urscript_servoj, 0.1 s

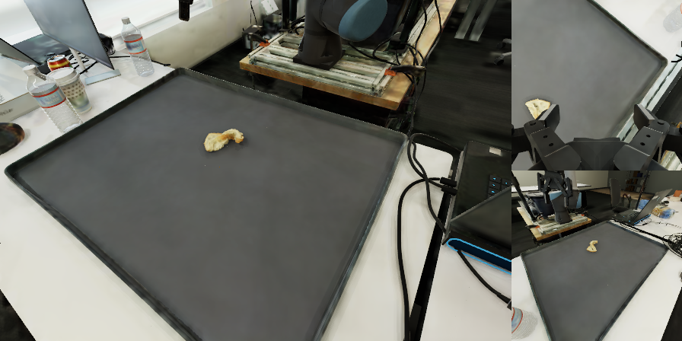R joints -213 -103 122 -124 -101 18, 415 -159 282, 11 -29 -95, -79 -61 10, 85. Camera 874 370 454, -53 -43 -73, -57 82 -7
servoj([-3.7088, -1.7917, 2.1243, -2.1559, -1.7569, 0.3065])
rq_move(0)

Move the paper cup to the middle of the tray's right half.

servoj([-3.7625, -1.6396, 2.2087, -2.5467, -1.8704, 0.3582])
